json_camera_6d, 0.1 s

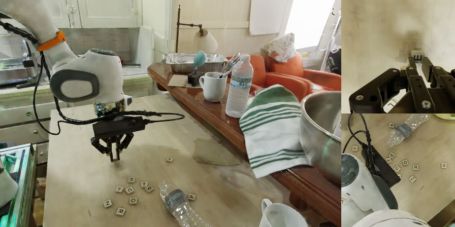R -188 145 683, -5 89 46, -90 16 -40, 17. Camera 474, 3 -89 -46
{"arm": {"position": [-0.188, 0.145, 0.683], "rotation": [0.431, 0.434, -0.791, -0.901, 0.162, -0.401], "gripper": 0.017}}

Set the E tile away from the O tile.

{"arm": {"position": [-0.181, 0.152, 0.687], "rotation": [0.442, 0.423, -0.791, -0.896, 0.179, -0.405], "gripper": 0.000}}
